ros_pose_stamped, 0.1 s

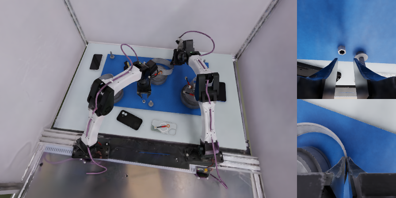R 602 -156 59, 58 44 -69, 29 -90 -33, 5. L 333 24 67, 12 -3 -99, 3 -100 3, 28. Camera -149 -25 937, 47 3 -88, 3 -100 -1
right_pose: {position: {x: 0.6018, y: -0.1556, z: 0.0594}, orientation: {x: -0.915, y: -0.080, z: -0.334, w: 0.211}}
right_gripper: {position: 0.0048}
left_pose: {position: {x: 0.3331, y: 0.0238, z: 0.0670}, orientation: {x: 0.998, y: 0.018, z: 0.058, w: 0.016}}
left_gripper: {position: 0.0282}

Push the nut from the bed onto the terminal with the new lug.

right_pose: {position: {x: 0.6010, y: -0.1525, z: 0.0597}, orientation: {x: -0.915, y: -0.084, z: -0.334, w: 0.210}}
right_gripper: {position: 0.0000}
left_pose: {position: {x: 0.3193, y: 0.0309, z: 0.0537}, orientation: {x: 0.998, y: 0.058, z: -0.001, w: 0.002}}
